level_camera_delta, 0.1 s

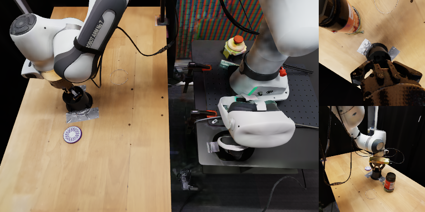R -323 678 385, 0 100 0, 72 0 -69, 26. Camera 729, 0 89 45, 100 0 0

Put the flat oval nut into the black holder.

R502450499500500500501
